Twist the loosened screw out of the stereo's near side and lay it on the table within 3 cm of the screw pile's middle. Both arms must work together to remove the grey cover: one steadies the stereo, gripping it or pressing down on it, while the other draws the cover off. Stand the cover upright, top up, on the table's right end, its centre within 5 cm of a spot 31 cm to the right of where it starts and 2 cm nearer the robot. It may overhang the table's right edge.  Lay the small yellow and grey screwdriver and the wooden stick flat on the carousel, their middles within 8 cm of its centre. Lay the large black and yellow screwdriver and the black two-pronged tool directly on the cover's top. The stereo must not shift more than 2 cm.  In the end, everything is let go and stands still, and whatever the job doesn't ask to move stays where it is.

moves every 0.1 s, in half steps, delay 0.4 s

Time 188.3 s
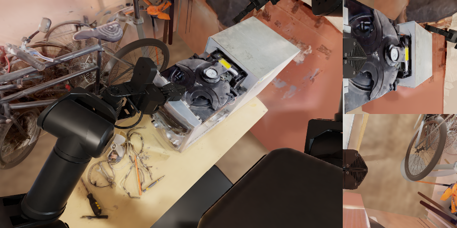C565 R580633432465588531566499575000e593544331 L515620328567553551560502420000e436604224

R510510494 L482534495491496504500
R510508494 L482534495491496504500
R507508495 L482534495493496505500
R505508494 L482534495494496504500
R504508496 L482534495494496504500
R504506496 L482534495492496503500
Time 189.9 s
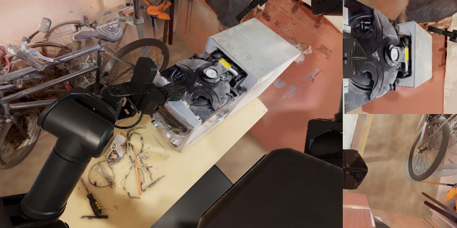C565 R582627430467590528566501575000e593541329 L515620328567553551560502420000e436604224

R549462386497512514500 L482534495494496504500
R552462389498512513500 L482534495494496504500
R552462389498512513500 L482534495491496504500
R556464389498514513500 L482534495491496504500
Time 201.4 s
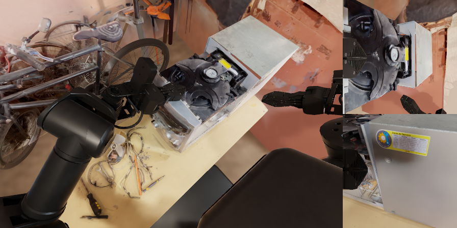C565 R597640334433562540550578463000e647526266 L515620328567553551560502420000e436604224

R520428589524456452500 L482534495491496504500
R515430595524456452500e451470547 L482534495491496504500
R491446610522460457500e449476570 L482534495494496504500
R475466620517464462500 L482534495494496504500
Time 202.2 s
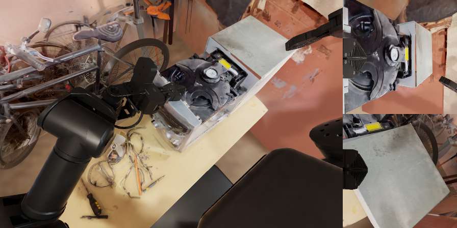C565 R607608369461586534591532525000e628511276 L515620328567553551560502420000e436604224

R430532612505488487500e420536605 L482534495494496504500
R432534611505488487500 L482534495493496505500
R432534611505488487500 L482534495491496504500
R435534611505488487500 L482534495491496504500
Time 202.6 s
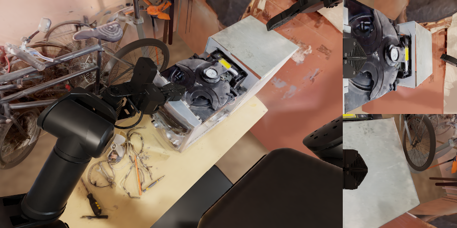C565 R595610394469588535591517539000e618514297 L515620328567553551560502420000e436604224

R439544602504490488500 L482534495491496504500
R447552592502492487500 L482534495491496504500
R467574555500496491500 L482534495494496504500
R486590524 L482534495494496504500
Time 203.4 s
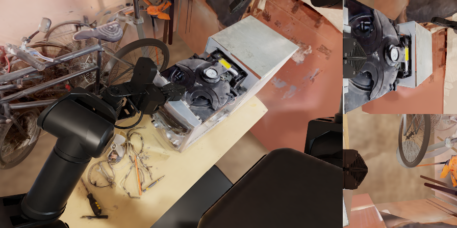C565 R571624433477589538586500552000e587540329 L515620328567553551560502420000e436604224

L482534495494496504500
L482534495491496504500
L482534495491496504500
L482534495491496504500
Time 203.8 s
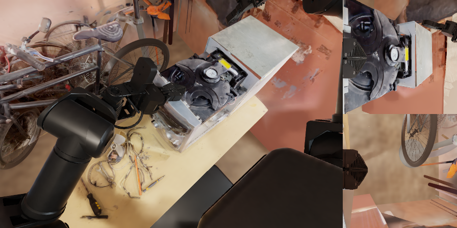C565 R572635432478590538586500552000e587544331 L515620328567553551560502420000e436604224

L482534495491496504500
L482534495491496504500
L482534495494496504500
L482534495494496504500
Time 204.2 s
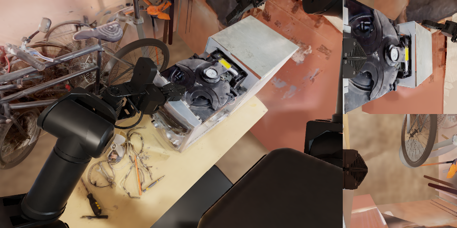C565 R572635432477590537586500551000e587544331 L515620328567553551560502420000e436604224

R502498496 L482534495491496504500
R504498496 L482534495491496504500
R505496494502500501500 L482534495491496504500
R507498495 L482534495494496504500
R504498493 L482534495494496504500
R505496494 L482534495491496504500
R507496495 L482534495491496504500
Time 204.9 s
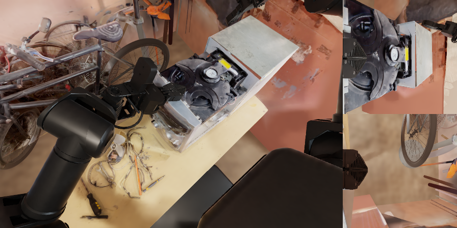C565 R572635432477590538586500551000e588543331 L515620328567553551560502420000e436604224

R507496495 L482534495491496504500
R507496495 L482534495491496504500
R504498496 L482534495491496504500
R506498496 L482534495494496504500
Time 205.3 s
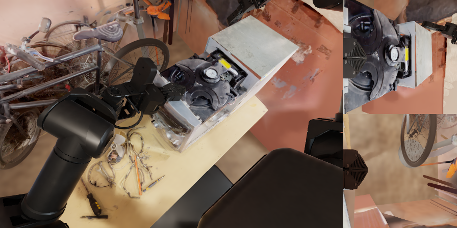C565 R573635431477589538586500551000e590541330 L515620328567553551560502420000e436604224

R507498495 L482534495494496504500
R509496496 L482534495491496504500
R509498496 L482534495491496504500
R511500496 L482534495491496504500
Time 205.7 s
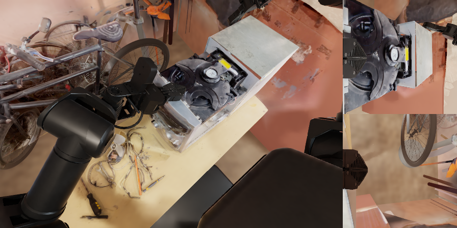C565 R574634430477589538586500551000e591540329 L515620328567553551560502420000e436604224

R513502497 L482534495492496503500
R513502496 L482534495494496504500
R515502497 L482534495493496505500
R515504497 L482534495491496504500
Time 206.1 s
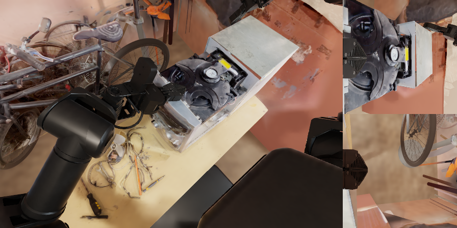C565 R575633430477589539586500551000e592539329 L515620328567553551560502420000e436604224

R515506497 L482534495491496504500
R517504497 L482534495491496504500
R518504496 L482534495492496503500
R518506496 L482534495494496504500
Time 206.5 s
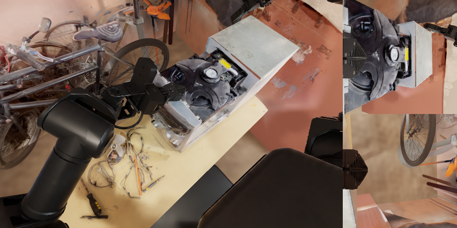C565 R576632430476589539586500551000e592539328 L515620328567553551560502420000e436604224

R518506496 L482534495493496505500
R518508496 L482534495491496504500
R520506497 L482534495491496504500
R516506495 L482534495491496504500
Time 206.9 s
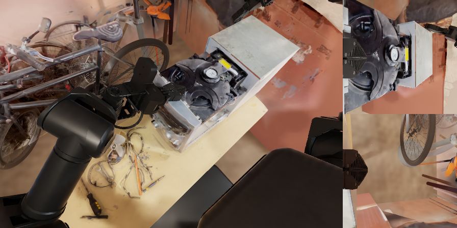C565 R577632431476589539586501551000e593539328 L515620328567553551560502420000e436604224

R513508493 L482534495494496504500
R511508492 L482534495494496504500
R510508494 L482534495491496504500
R510510494 L482534495491496504500
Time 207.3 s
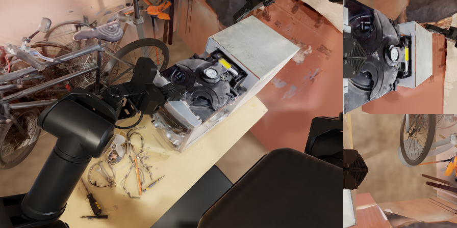C565 R578632431476589539586501551000e593539329 L515620328567553551560502420000e436604224

R510510494 L482534495491496504500
R510508494 L482534495493496505500
R508508493 L482534495493496505500
R504506496 L482534495492496503500
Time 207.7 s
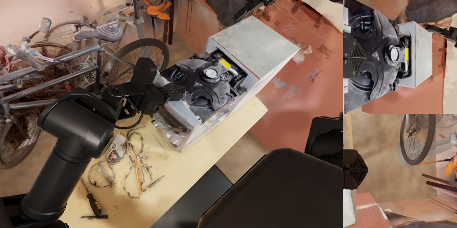C565 R579632431476589539586500551000e594539328 L515620328567553551560502420000e436604224

R502506496 L482534495492496503500
R502504496 L482534495491496504500
L482534495493496505500
L482534495494496504500
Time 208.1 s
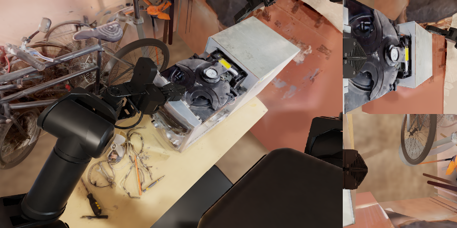C565 R580632430477589539586500551000e594539328 L515620328567553551560502420000e436604224

L482534495492496503500
L482534495491496504500
L482534495491496504500
L483534494491498504500
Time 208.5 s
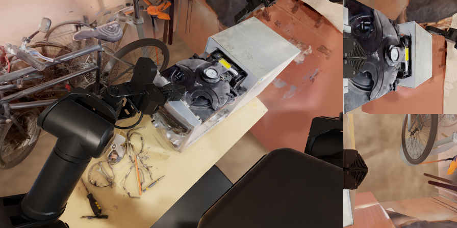C565 R580633430477589538586500551000e594539329 L515620328567553551560502420000e436604224

L483534494493498505500
L482534495494496504500
L482534495492496503500
L482534495492496503500
L482534495491496504500
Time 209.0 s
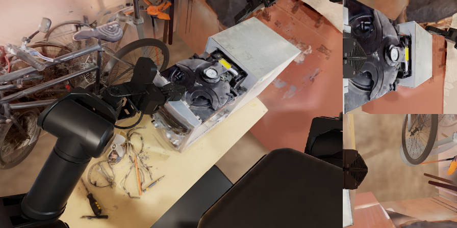C565 R580633430477589538586500551000e594539328 L515620328567553551560502420000e436604224

L482534495491496504500
R501500498 L482534495491496504500
R504500496 L482534495493496505500
R505500494 L482534495494496504500
R505500494 L482534495494496504500
R505500494 L482534495491496504500
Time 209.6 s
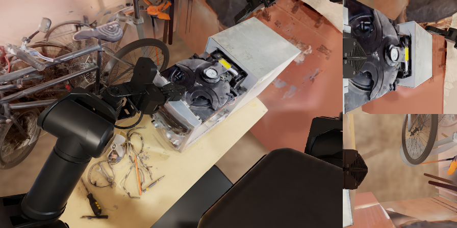C565 R580633430477589538586500551000e594539328 L515620328567553551560502420000e436604224

R504500496 L482534495491496504500
R504502497 L482534495491496504500
L482534495491496504500
L482534495491496504500
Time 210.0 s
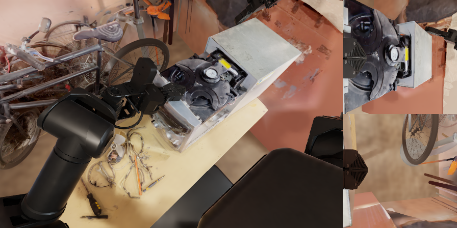C565 R581633429477589538586500551000e595538328 L515620328567553551560502420000e436604224

L482534495494496504500
L482534495494496504500
L482534495491496504500
L482534495491496504500
